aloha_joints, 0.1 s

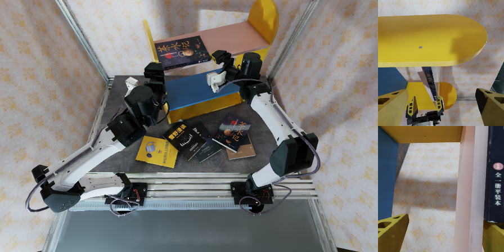R joints 14 91 83 -2 -31 -96, 456 -101 367, 69 71 -15, 11 11 99, 82. L joints -46 69 73 -4 -43 -90, 322 100 439, 99 -11 -1, 1 -1 100, 82. Camera -112 1 854, 48 0 -87, -1 -100 0
[-0.805, 1.208, 1.278, -0.075, -0.751, -1.566, 0.88, 0.239, 1.588, 1.454, -0.039, -0.548, -1.672, 0.88]

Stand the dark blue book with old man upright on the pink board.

[-0.805, 1.208, 1.278, -0.075, -0.751, -1.566, 0.87, 0.278, 1.463, 1.336, -0.038, -0.561, -1.665, 0.88]
